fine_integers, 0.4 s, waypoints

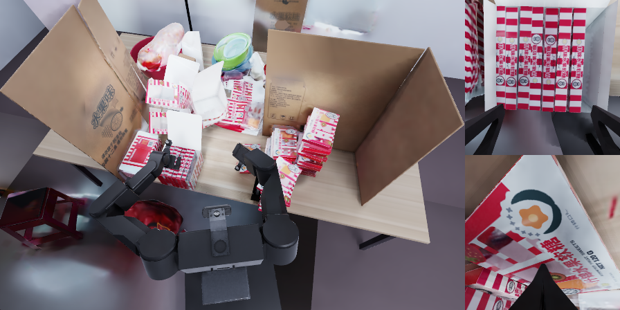R 587 -198 39, 20 -28 -94, 71 70 -6, 0. L 505 243 238, 33 -10 -94, -30 -95 0, 94. Camera -158 -43 1390, 50 -3 -86, -11 -99 -2
58736,-19778,3877,10786,26150,-2721,0,50499,24306,23844,30063,-4611,5406,9386

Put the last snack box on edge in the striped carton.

56519,-15709,2473,10505,27003,-2523,39,50489,24313,23829,30066,-4604,5397,9530
